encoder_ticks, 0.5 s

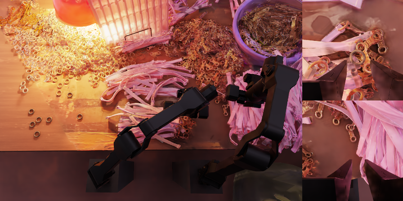R joints -24 103 98 -88 0 -10, 289 -363 163, -4 1 -100, -25 -97 0, 18. L joints -55 128 116 -74 -6 -51, 272 -127 82, 13 1 -99, -7 -100 -2, 33. Camera 45 11 879, 34 1 -94, 1 -100 0
1770,3216,3168,1051,2052,1932,18,1420,3503,3365,1204,1976,1469,33

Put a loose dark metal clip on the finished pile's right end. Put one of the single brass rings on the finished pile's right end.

1770,3216,3168,1051,2052,1932,20,1475,3368,3272,1171,1975,1524,35
